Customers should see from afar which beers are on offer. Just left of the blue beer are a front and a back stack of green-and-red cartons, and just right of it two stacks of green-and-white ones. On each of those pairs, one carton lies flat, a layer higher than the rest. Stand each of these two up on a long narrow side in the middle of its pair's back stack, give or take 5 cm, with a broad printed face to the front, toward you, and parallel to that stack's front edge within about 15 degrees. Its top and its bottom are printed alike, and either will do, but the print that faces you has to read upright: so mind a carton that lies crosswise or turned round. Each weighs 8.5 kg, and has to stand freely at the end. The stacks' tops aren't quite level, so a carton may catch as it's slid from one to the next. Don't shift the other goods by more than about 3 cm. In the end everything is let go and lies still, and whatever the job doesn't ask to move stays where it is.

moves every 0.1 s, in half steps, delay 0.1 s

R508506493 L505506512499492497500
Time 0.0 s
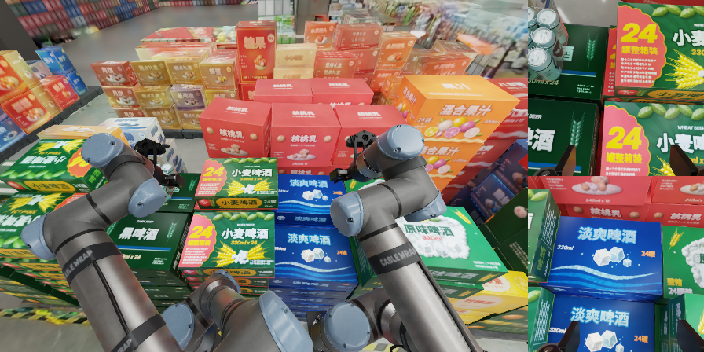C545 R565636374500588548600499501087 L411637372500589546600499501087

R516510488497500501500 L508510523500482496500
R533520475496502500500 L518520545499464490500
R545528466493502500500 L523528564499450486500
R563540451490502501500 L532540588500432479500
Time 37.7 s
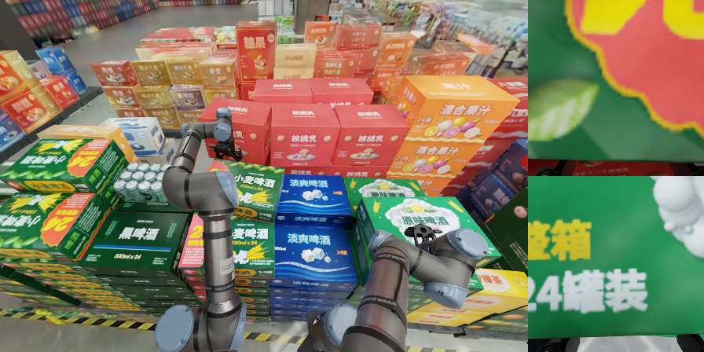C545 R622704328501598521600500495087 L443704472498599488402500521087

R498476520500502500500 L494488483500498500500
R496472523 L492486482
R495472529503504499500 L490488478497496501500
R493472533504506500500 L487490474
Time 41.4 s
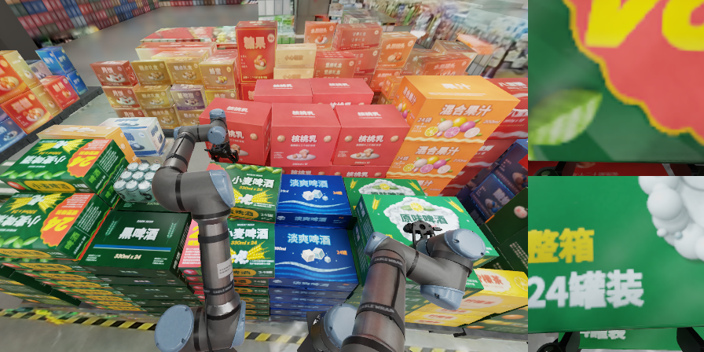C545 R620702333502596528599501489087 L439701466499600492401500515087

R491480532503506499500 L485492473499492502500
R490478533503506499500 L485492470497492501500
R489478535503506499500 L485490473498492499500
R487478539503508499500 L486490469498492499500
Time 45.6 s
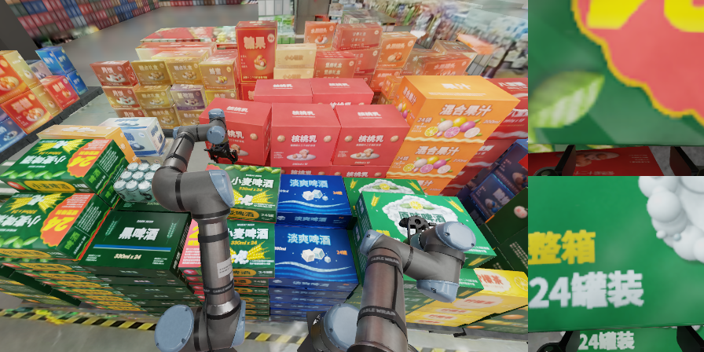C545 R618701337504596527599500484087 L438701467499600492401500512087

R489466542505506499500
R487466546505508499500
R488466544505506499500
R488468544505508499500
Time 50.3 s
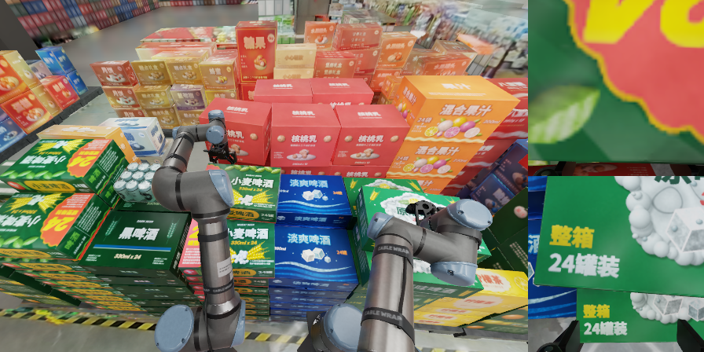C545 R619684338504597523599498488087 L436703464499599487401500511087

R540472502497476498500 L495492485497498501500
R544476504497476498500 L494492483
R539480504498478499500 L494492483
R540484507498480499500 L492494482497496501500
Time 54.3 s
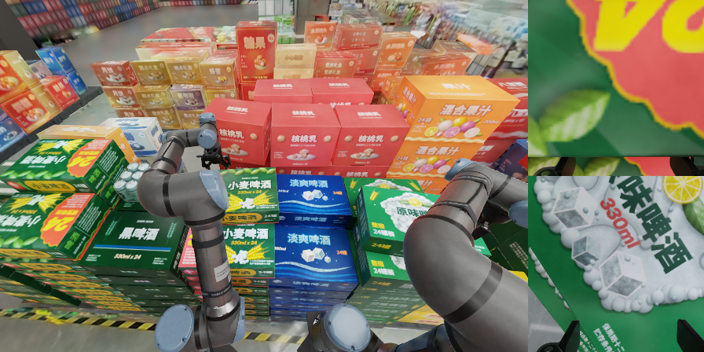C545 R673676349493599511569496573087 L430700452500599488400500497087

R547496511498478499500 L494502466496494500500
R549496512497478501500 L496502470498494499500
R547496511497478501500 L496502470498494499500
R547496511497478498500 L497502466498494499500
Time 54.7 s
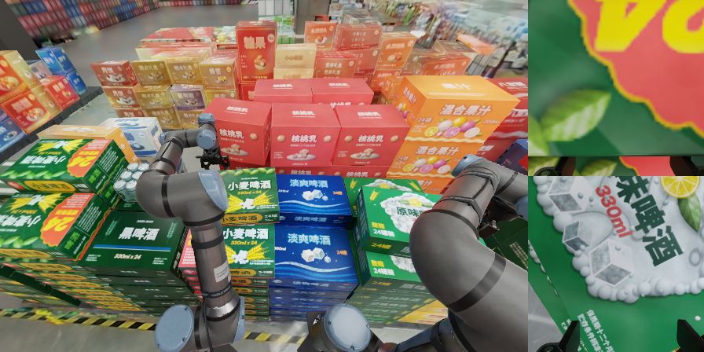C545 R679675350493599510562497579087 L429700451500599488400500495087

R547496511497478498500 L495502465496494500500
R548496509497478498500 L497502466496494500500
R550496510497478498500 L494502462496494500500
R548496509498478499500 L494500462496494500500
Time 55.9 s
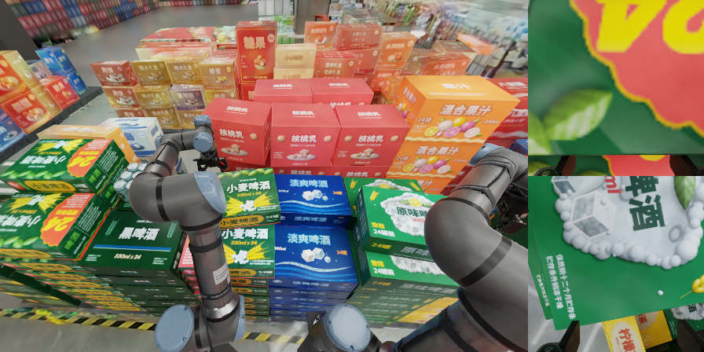C545 R696674354493600505538498593087 L427699445501599488401500489087

R543496509498480499500 L503502471
R545496510496480500500 L500502468496494500500
R545496510496478500500 L499502465496492500500
R537496508497482501500 L501500466496494500500
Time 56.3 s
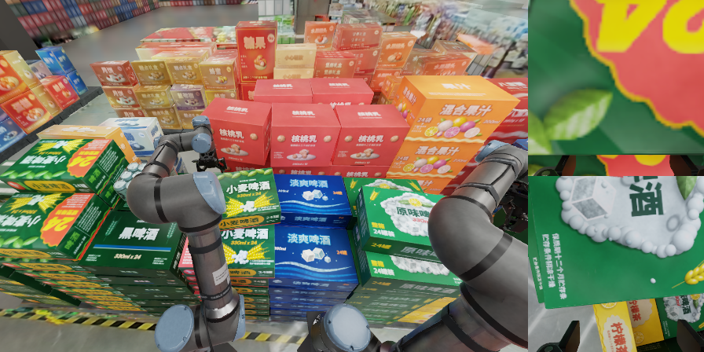C545 R701674355493600503529499596087 L426699443502599488401500487087

R533496507498484499500 L500500463497494498500
R527496506498488499500 L501502462497492498500
R519494504498492499500 L501502459498492499500
R512494503 L501502459498492499500
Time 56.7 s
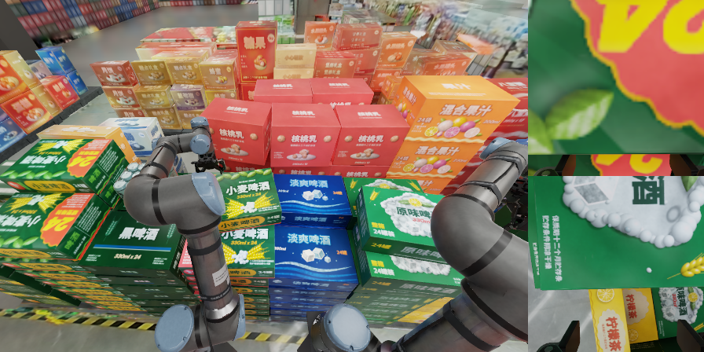C545 R705673356493600502523500597087 L425698440502599487401500484087

R506494501 L500502456498490499500
R504494500 L500502456497492498500
R502494501 L503502463497494498500
R502494501 L503502463497494498500
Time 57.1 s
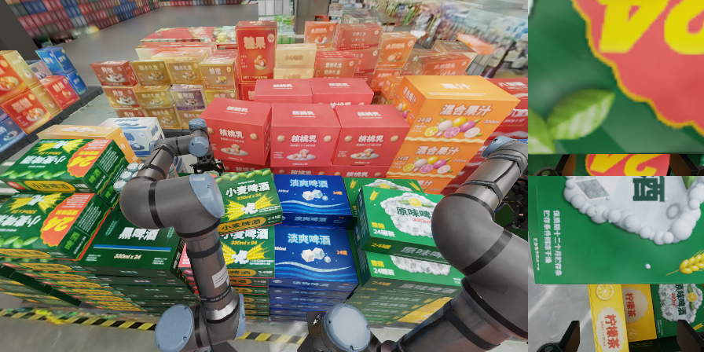C545 R706672356493600501521500598087 L424698437502599488402500480087

R500494500 L504504465497494498500
R500494500 L504504465497494498500
R500494500 L506502466497494498500
R500494500 L506502466497494498500
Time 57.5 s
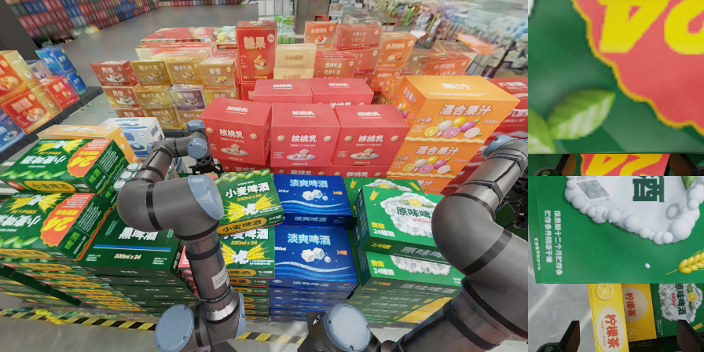C545 R706672356493600501521500598087 L423698434503599488403500477087

R500494500 L505502471
R500494500 L507502476
R500494500 L508500482
R500494500 L509500489
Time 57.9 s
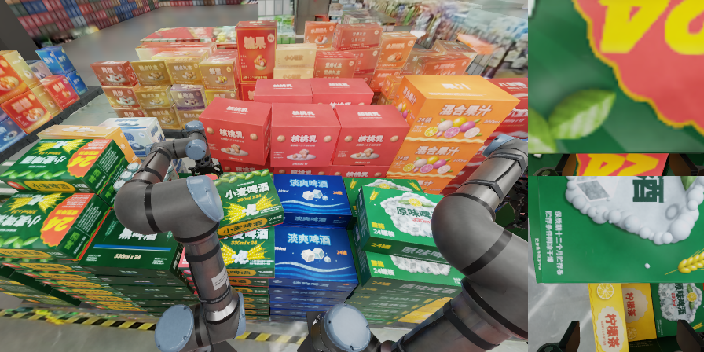C545 R706671356493600501521500598087 L423698432503599488403500475087

R500492500 L508500493
R500492500 L506500497
R500492500 L507500500
R500492500 L505502503
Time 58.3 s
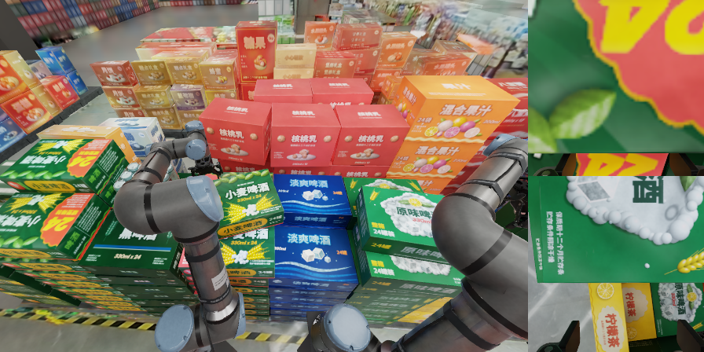C545 R706671356493600501521500598087 L423698432503599488403500474087

R500494500 L505502503
R500494500 L504502505
R500494500 L504502505
R500494500 L501502505
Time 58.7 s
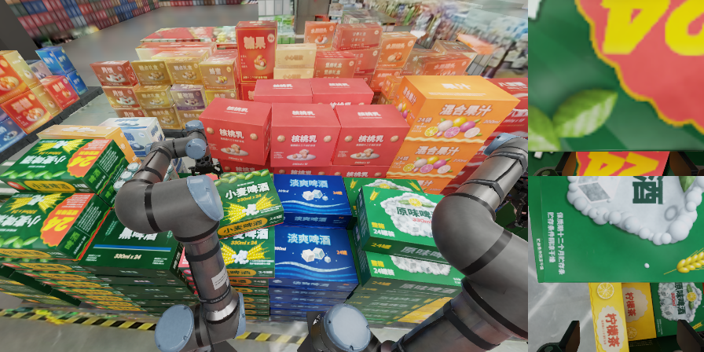C545 R706670356493600501521500598087 L423698432504599487403500474087

R500492500 L500500507
R500494500 L498498508
R500494500 L498498508
R500494500 L498498508
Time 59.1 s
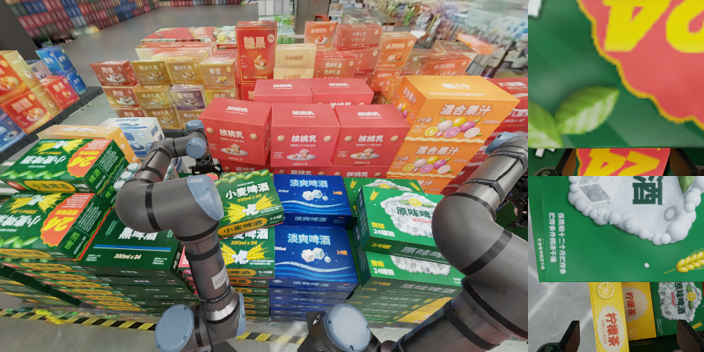C545 R706669355493600501521500598087 L423698433504599487403500475087

R500494500 L498496508
R500496500 L498496508
R500496500 L498496508
L499498506
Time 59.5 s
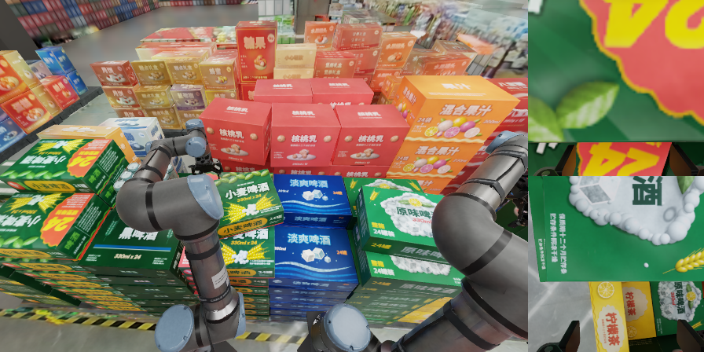C545 R706668355493600501521500598087 L423697434504599487403500475087

R500496500 L500498504
hold
R500496500 L500498500
R500500500 L500500500
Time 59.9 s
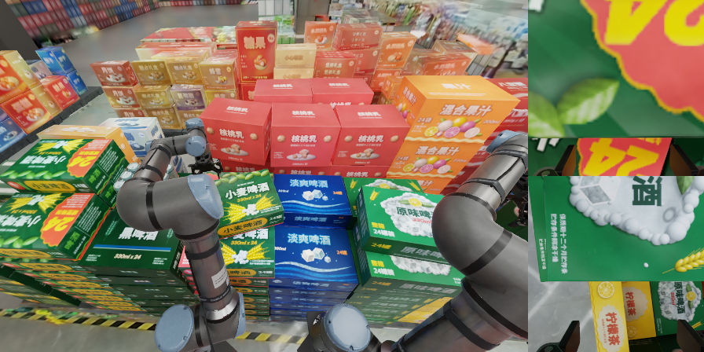C545 R706668355493600501521500598087 L423696435504599487403500475087

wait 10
R499514502501500503500
R498530503
R494562506502500508500
R493588508503500511500
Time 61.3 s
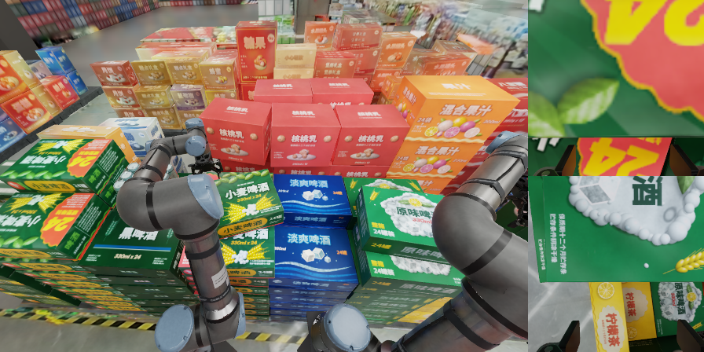C545 R706669356492600501521500598087 L423696435504599487403500475087

R491622511503500515500
R489648512503500518500
R488648509504500516500
R486642508505500515500
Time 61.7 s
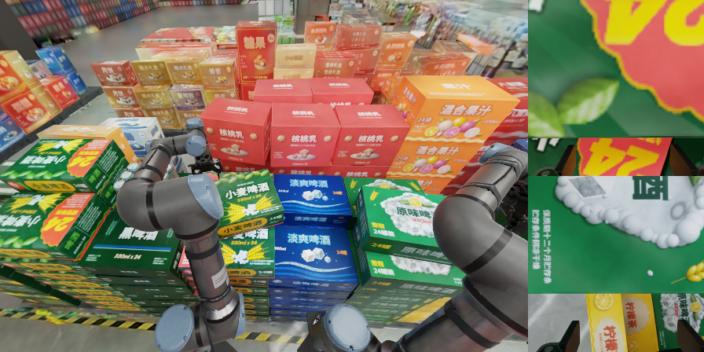C545 R705682357487599502521501598087 L423696435504599487403500475087

R488622505505500512500
R489604503504500509500
R492582502502500508500
R492564502
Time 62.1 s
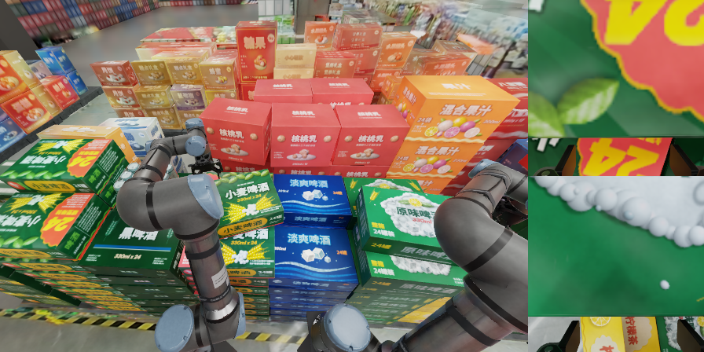C545 R704698357482598504521500598087 L423696435504599487403500475087

R495542501
R497526501
R499514502
R500506500
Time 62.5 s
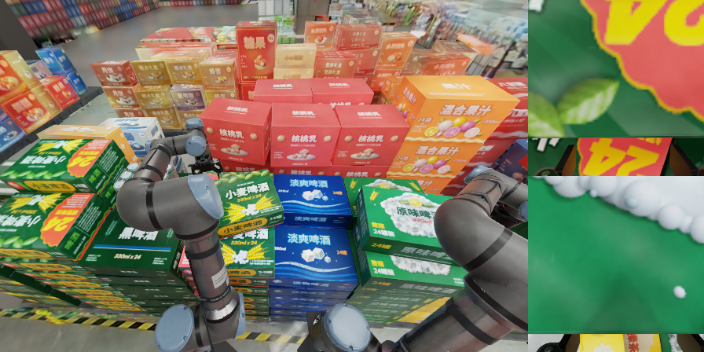C545 R703704358480598504521500598087 L423696435504599487403500475087

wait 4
R495498501
R492496502
R489494503
R488490505
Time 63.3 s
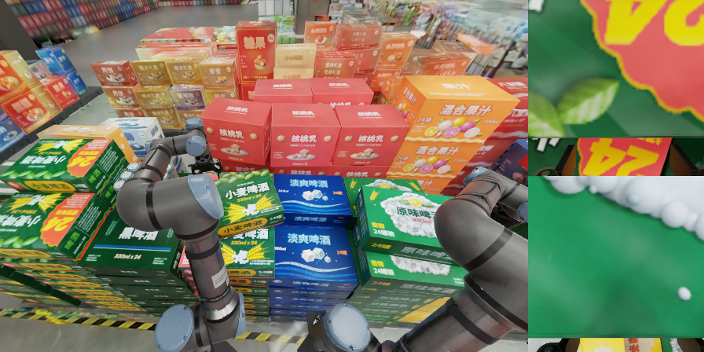C545 R703705357479598504521500598087 L423696435504599487403500475087

R487488506
R487486506
R487486506
R484484507
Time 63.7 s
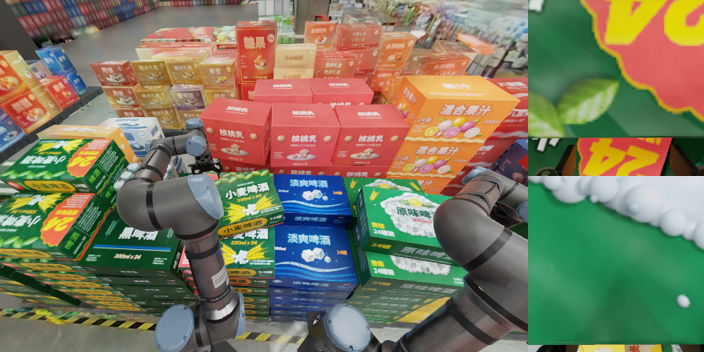C545 R702704358480598504521500598087 L423696435504599487403500475087

R482484508
R481482510
R477480512
R472478512
R469478514
R469480517
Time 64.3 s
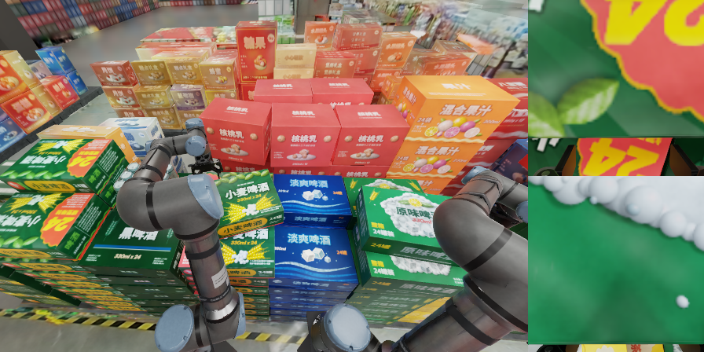C545 R702704357480598504522501598087 L423696435504599487403500475087

R468480519
R466478519
R462478522
R465480521
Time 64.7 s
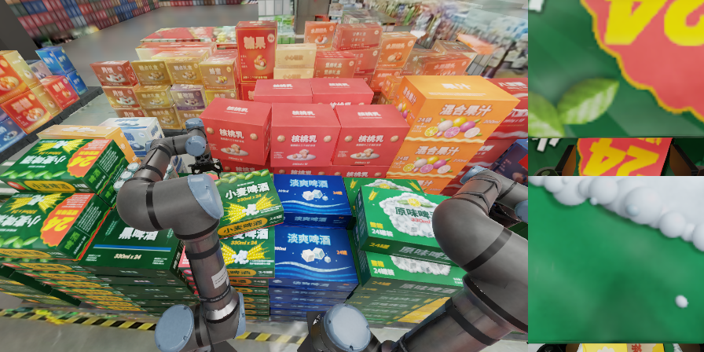C545 R700703357480598503522501598087 L423696435504599487403500475087

R468482519
R468482519
R468484519
R467482518
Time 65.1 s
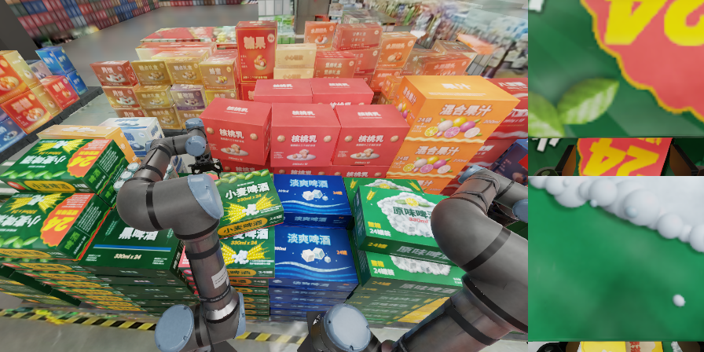C545 R699703358480598504522501598087 L423696435504599487403500475087

R464482518
R461482519
R457480522
R455480522
R457478522
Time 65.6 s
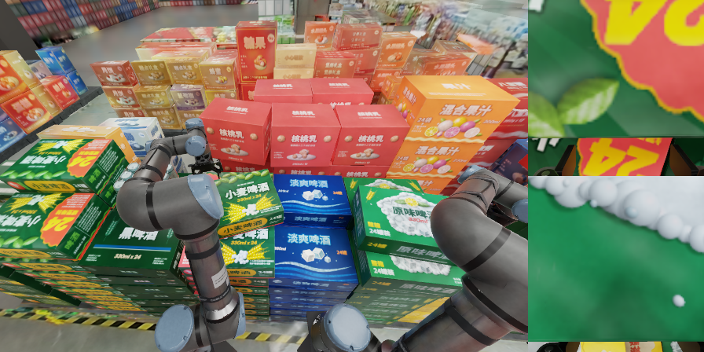C545 R698703358480598504522501598087 L423696435504599487403500475087

R460478521
R466478519
R468476519
R471478518
R477478517
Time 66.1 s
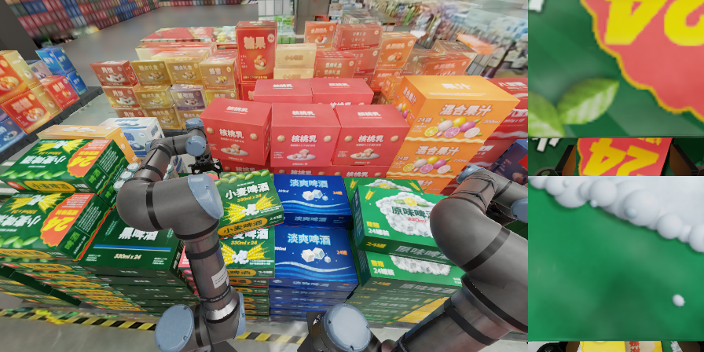C545 R697703359480598504522501598087 L423696435504599487403500475087

R479478516
R480478514
R482478515
R485480514
R488480514
R490482513
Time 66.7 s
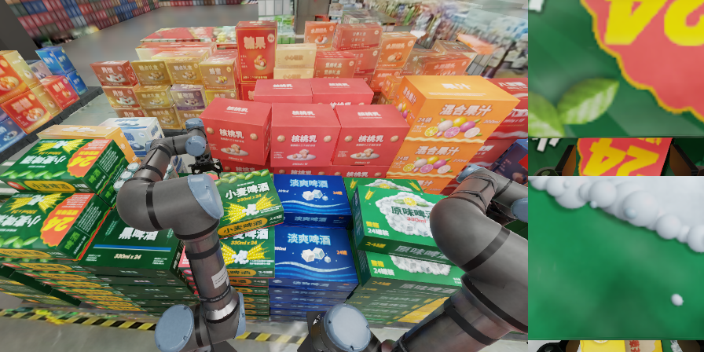C545 R697703359480598504522501598087 L423696435504599487403500475087

R493482512
R493484512
R496486511
R497488510
R499488509
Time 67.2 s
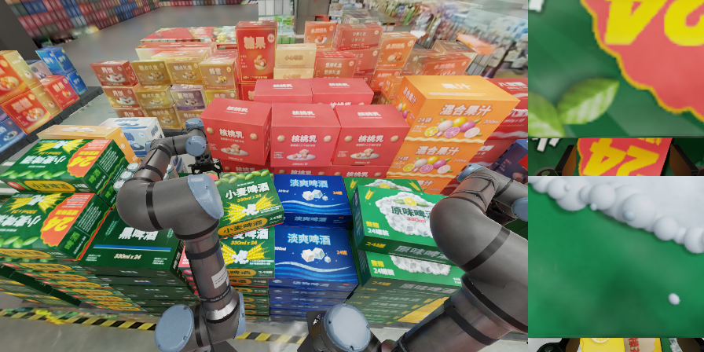C545 R697702359480598504522501598087 L423696435504599487403500475087

R500490507
R500492507
R500494507
R500494507
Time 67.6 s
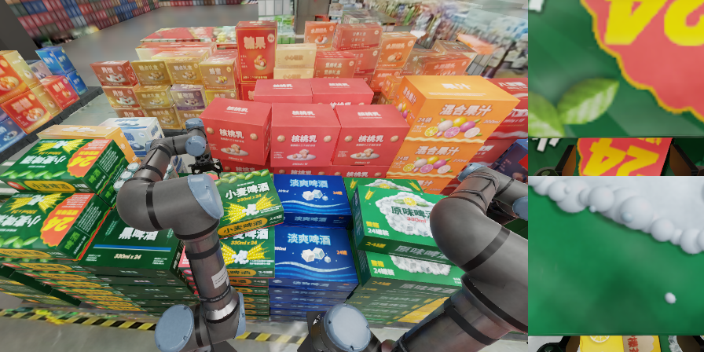C545 R697701359480598504521500598087 L423696435504599487403500475087

R500494504
R500494504
R500500500
hold
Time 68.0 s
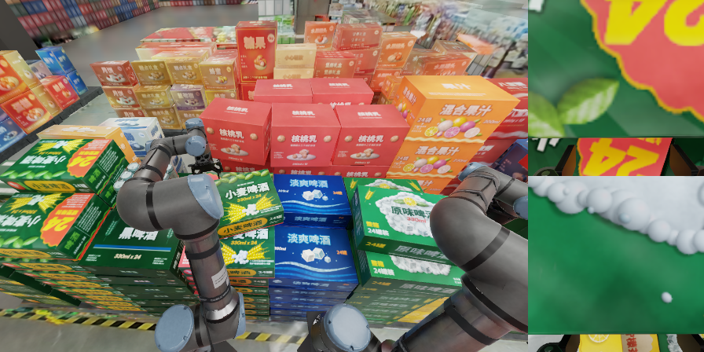C545 R697701360480598504521500598087 L423696435504599487403500475087

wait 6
R510482499
R519466495
R521428496
R521394496
R500356496501508498500
R481328496503514495500
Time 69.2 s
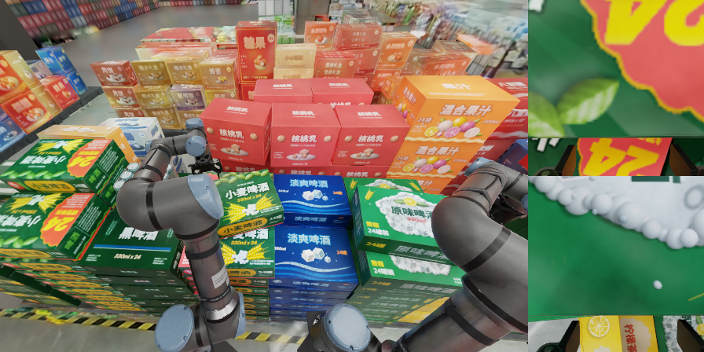C545 R699694360479598504521500598087 L423696435504599487403500475087

R425356494508538486500
R375394493513558477500
R329444492517576471500
R303480490519588467500
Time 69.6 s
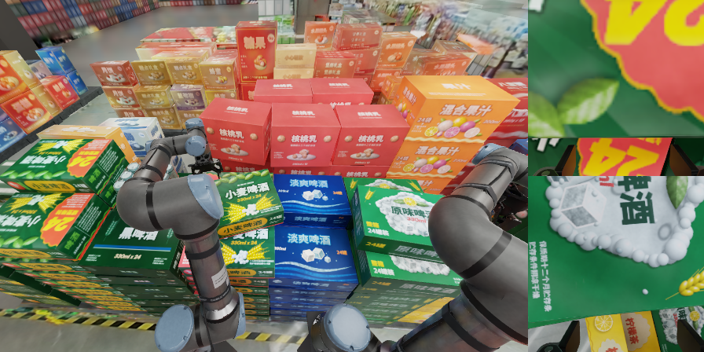C545 R692677359485598509534496594087 L423696435504599487403500475087

R290500487521594464500
R284512486523598465500
R281516484524598463500
R281520484525600464500
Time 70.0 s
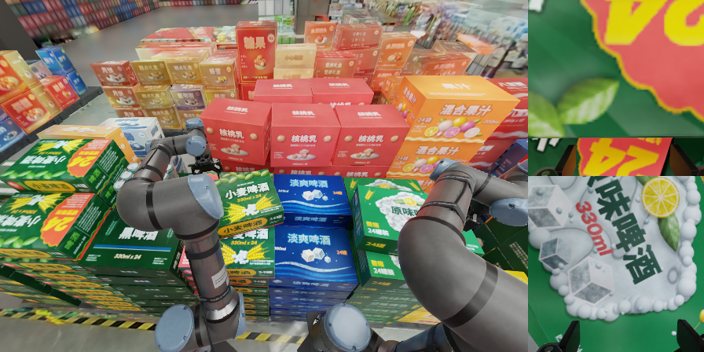C545 R668675358505598518564483575087 L423696435504599487403500475087

R282520482525600464500
R283520483525600464500
R286520483526600462500
R292518484524596463500
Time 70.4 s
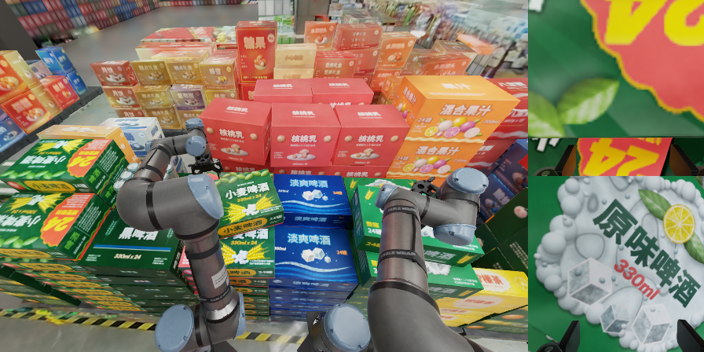C545 R641678357528594520585467541087 L423696435504599487403500475087

R332514486521578468500
R332514486521578468500
R364510488519564472500
R358510490517566471500
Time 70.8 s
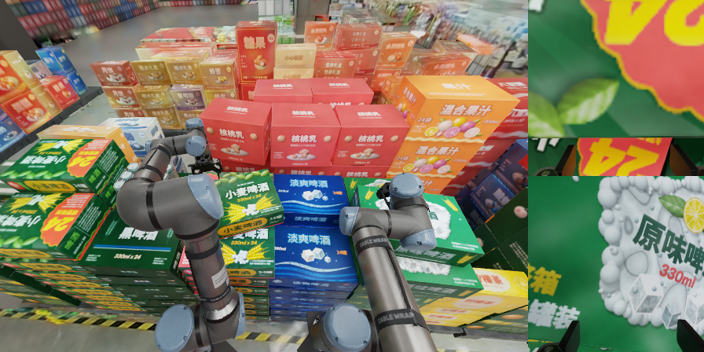C545 R621680355544589514589455510087 L423696435504599487403500475087

R383506490515554474500
R376506491515558474500
R367506490515560474500
R372504491517558475500
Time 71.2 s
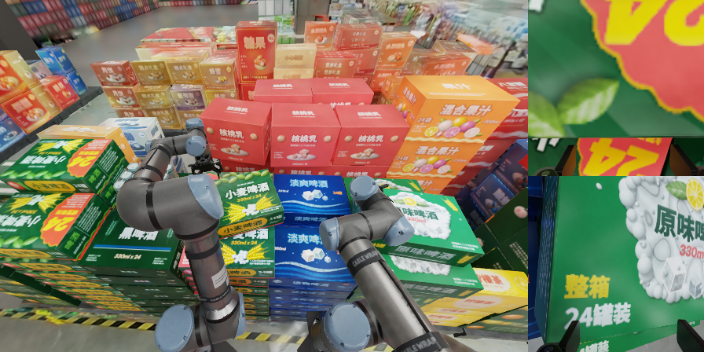C545 R605682354555583506583446486087 L423696435504599487403500475087

R378502492514556476500
R399502490511546481500
R419500492509536484500
R446500494506524490500
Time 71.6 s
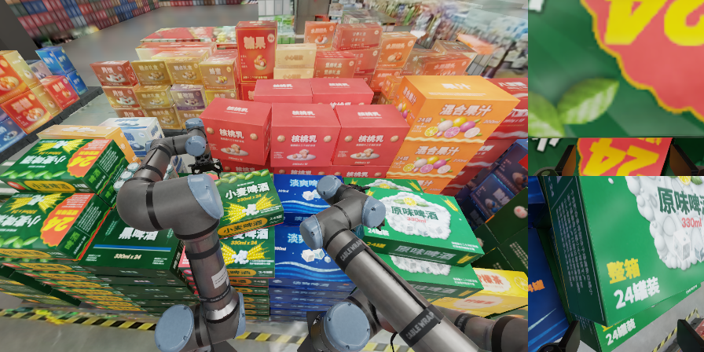C545 R591683353563577497572440465087 L423696435504599487403500475087

R467498497504514493500
R482498499502508497500
R491498499
R495498501
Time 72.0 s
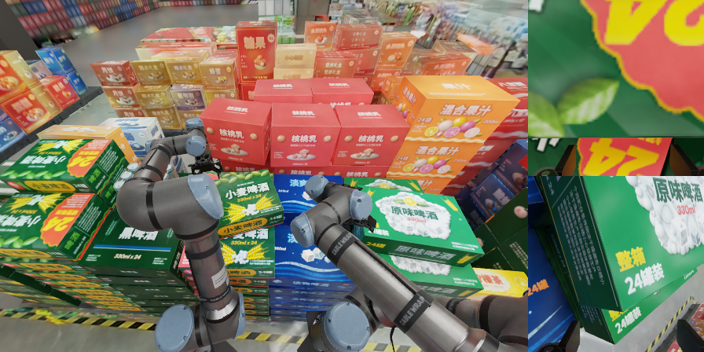C545 R586683352566575493567438458087 L423696435504599487403500475087

hold
hold
hold
hold
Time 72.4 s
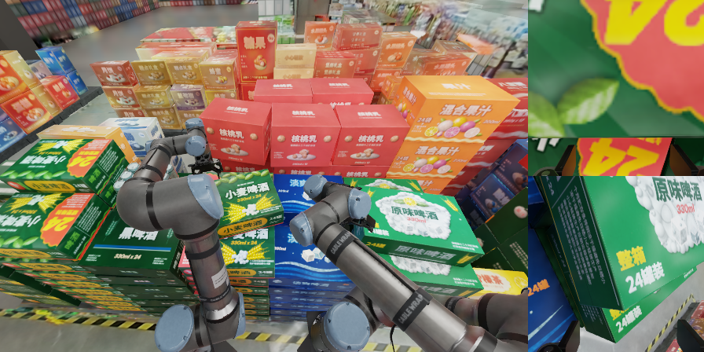C545 R585682352566575493566438458087 L423696435504599487403500475087

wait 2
R502516497498500492500
R503532495498500483500
R505562491494500466500
R507588488490500453500
R509608484487500442500
R510618483487498435500
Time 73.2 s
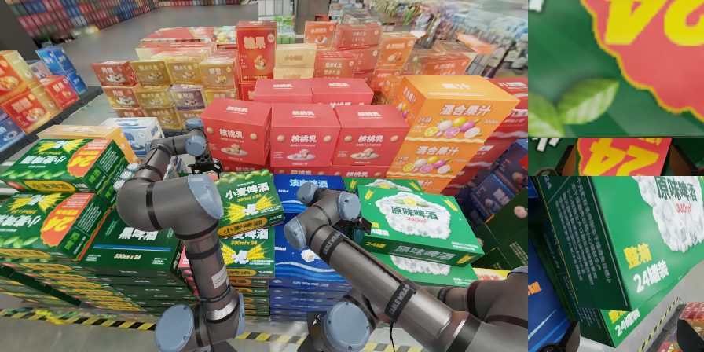C545 R586689352574567491559430459087 L423696435504599487403500475087

R510614483486498436500
R509608484488498440500
R509596484489498447500
R510588487491500451500
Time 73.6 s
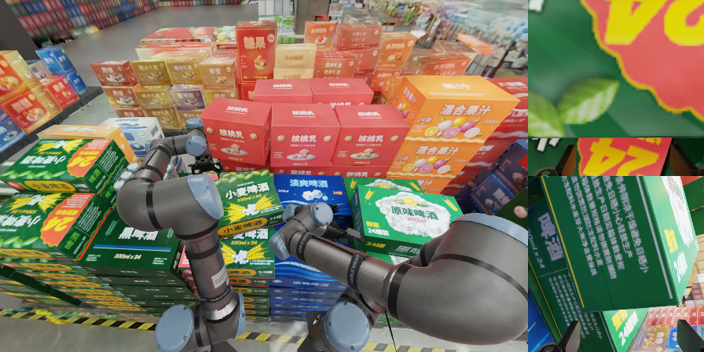C545 R586702350588545488538415464087 L423696435504599487403500475087

R516574488492500458500
R525564489493500464500
R537548491494500471500
R548534493496500479500
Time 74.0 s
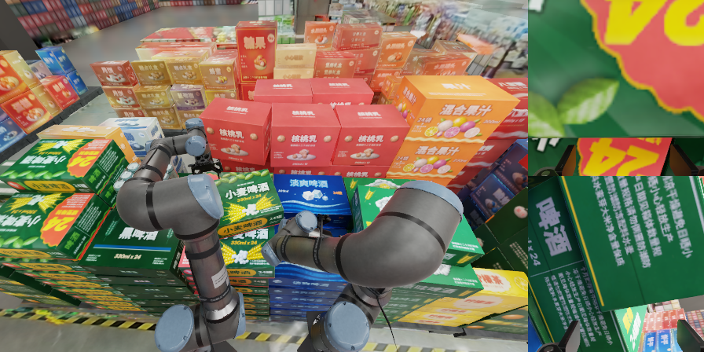C545 R588712349595528487522408467087 L423696435504599487403500475087

R554520494496500486500
R559510495498500492500
R556504495
R553500496
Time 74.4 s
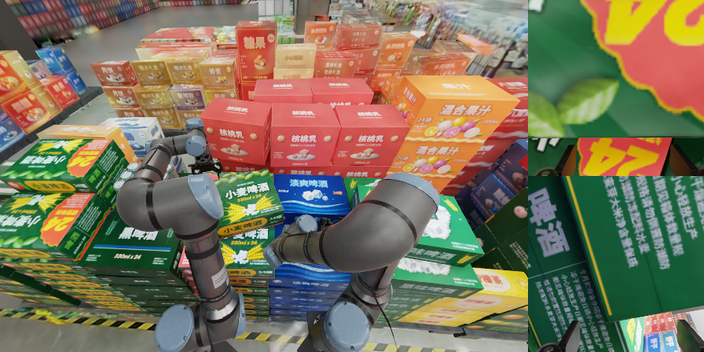C545 R594715348597521486516406468087 L423696435504599487403500475087

R546500496
R539498497
R527498497
R518500497
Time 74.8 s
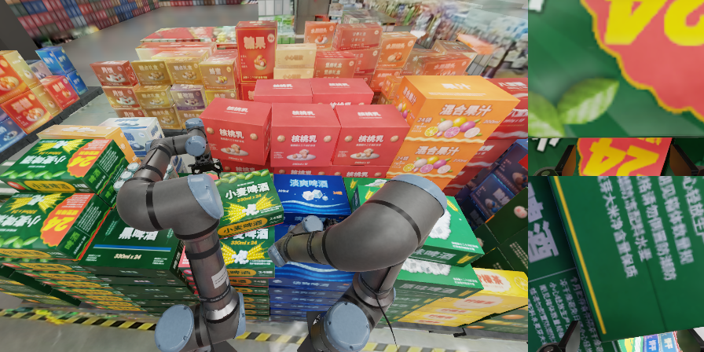C545 R599715348597520486515406469087 L423696435504599487403500475087

R511500497
R505500499
R505500499
hold
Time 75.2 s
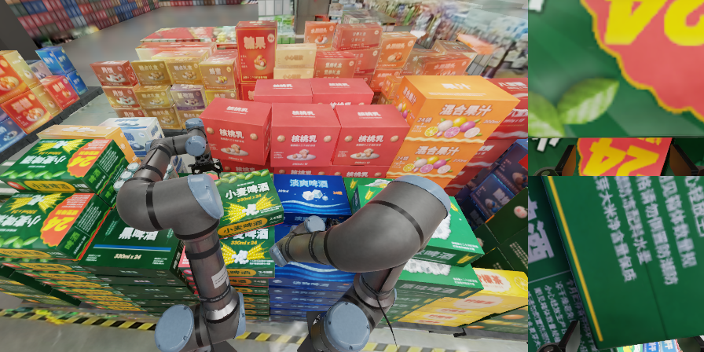C545 R601715348597520486515406469087 L423696435504599487403500475087

hold
hold
R500496500504500500500
R501490503508502498500
R501486503511502497500
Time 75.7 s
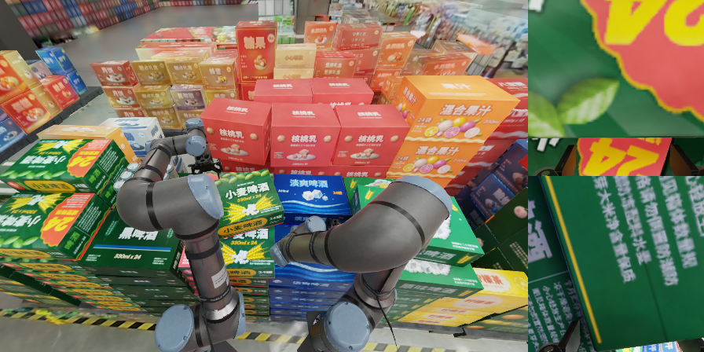C545 R601715348597520486515406468087 L423696435504599487403500475087

R502484504513502498500
R502484504513502498500
R504486505513502498500
R505486503507502500500
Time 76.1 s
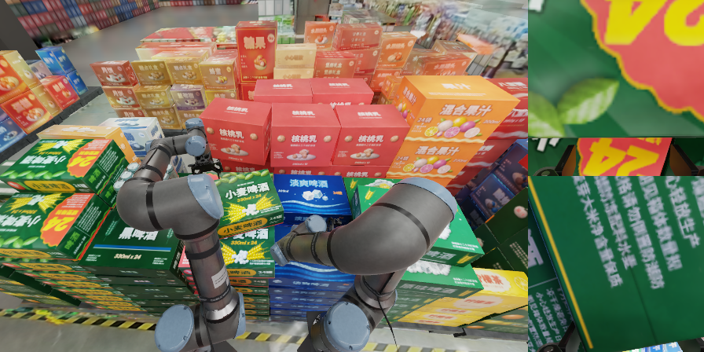C545 R602713348597520487514408464087 L423696435504599487403500475087

R505484503
R505484503500502500500
R504482500496500500500
R503480502493500500500
